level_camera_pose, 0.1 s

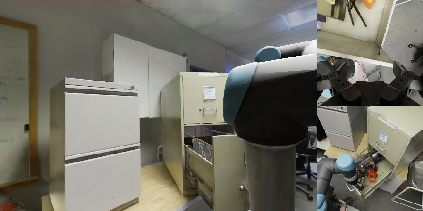R 487 63 657, 7 100 0, 92 -6 38, 85. Camera 539, 0 -3 100, 100 2 0
R622516414507600500592494538085

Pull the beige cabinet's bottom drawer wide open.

R619516419501600500598499518085
